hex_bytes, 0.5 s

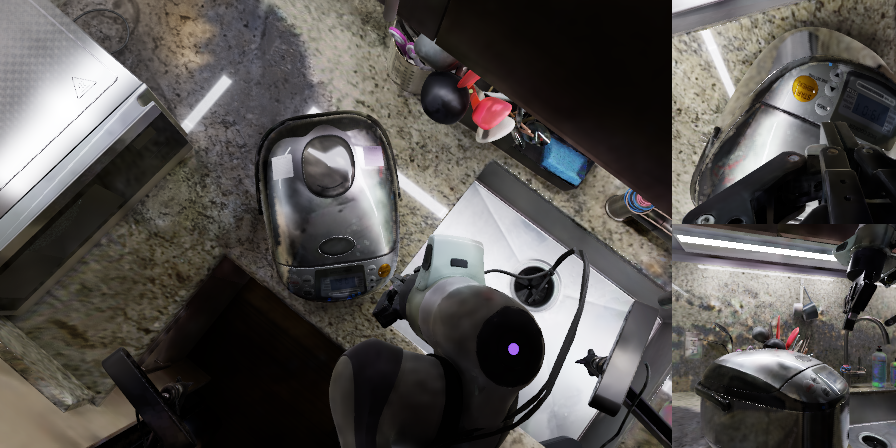R 97 856 38, -19 96 21, -80 -2 -60, 0. Camera 1128, 0 99 15, 100 0 0

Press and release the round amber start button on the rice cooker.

7A67C48A97F67A777CFFA
